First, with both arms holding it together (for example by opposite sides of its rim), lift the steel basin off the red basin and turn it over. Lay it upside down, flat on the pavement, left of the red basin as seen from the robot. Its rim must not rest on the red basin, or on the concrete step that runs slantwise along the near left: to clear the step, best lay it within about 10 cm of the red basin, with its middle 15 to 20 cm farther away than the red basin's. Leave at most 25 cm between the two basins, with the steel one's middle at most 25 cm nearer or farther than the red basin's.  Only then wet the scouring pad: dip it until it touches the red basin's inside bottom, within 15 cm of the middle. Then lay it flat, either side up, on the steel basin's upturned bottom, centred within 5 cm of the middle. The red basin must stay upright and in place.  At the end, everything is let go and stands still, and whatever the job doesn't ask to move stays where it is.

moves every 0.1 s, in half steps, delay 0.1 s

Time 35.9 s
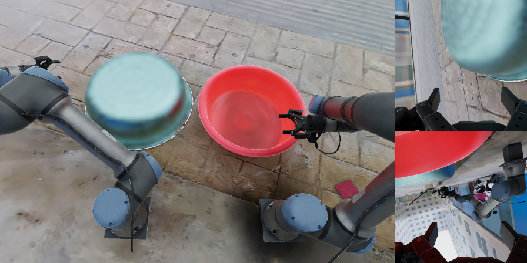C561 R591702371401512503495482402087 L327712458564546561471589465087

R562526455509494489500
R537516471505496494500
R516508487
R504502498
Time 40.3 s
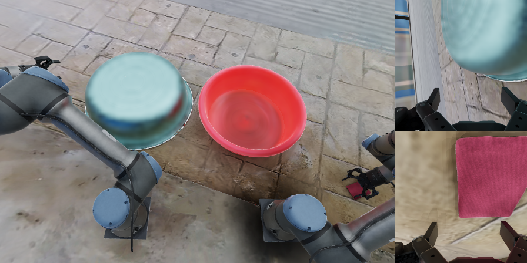C561 R697783322450585482533500406087 L327712458564546561471589465087

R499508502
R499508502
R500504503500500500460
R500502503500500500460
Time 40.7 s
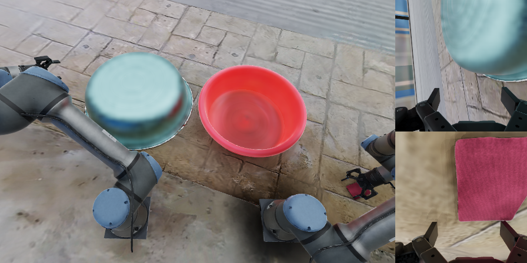C561 R697784322450585482533500406087 L327712458564546561471589465087

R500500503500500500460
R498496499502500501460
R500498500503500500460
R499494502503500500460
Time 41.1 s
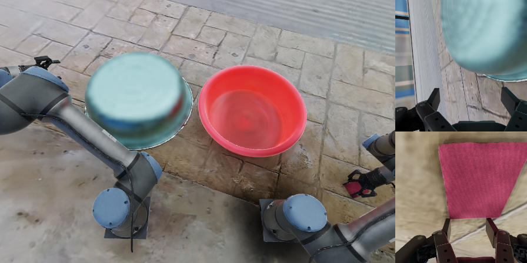C561 R698782321450585482533499406050 L327712458564546561471589465087

R498500499502500501460
R497494500500500500460
R497498500500500500475
R497492500500500500493
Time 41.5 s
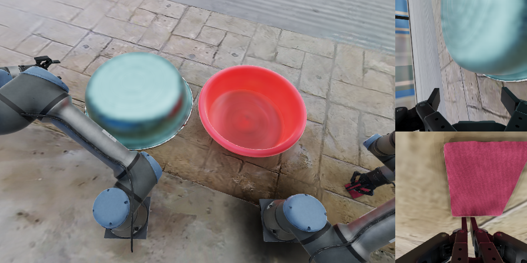C561 R698781321450585482533500406005 L327712458564546561471589465087

R499494502
R499494502
hold
hold
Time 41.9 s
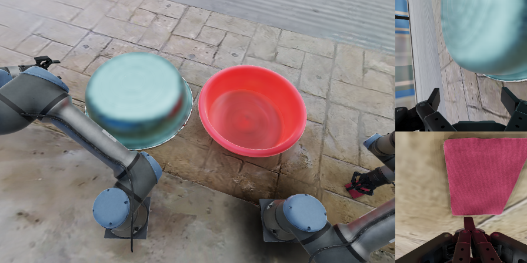C561 R697781321450585482533500406000 L327712458564546561471589465087

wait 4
R500486500
R500472500
R500476500
R500490500
hold
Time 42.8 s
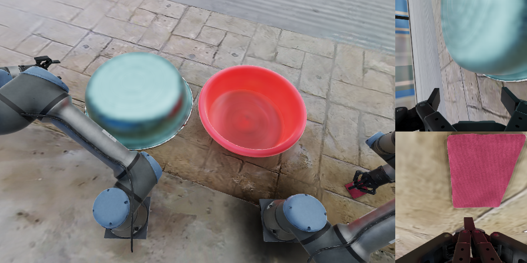C561 R698777321450585482533500406000 L327712458564546561471589465087

hold
R507498501500500500540
R517496501500500500540
R526494504500500500540
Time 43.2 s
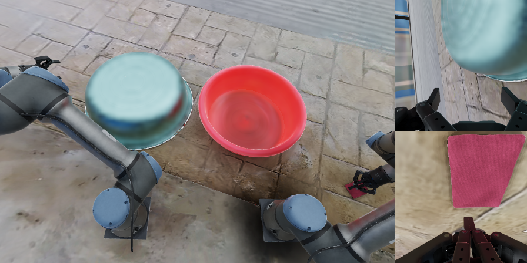C561 R698777322450585482533500406007 L327712458564546561471589465087

R530494502500500500540
R530494502500500500540
R521496500500500500540
R518498500499500502539
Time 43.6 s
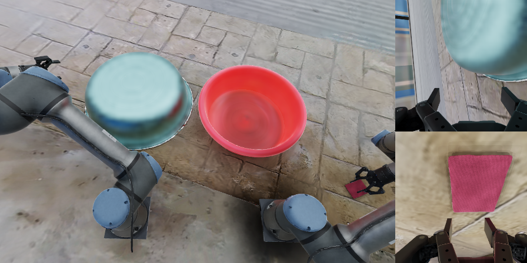C561 R703775323450585483533500406055 L327712458564546561471589465087

R520498501499500502527
R524498499500500500515
R521496500
R518498500
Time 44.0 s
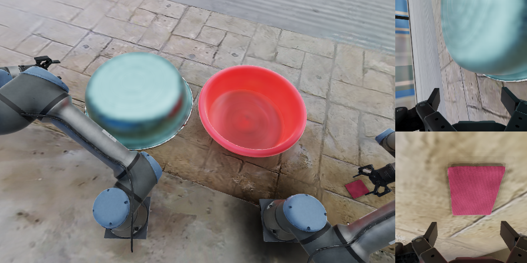C561 R707774323450585483533500406088 L327712458564546561471589465087

R514498499
R513500498
R513498498
R513500500
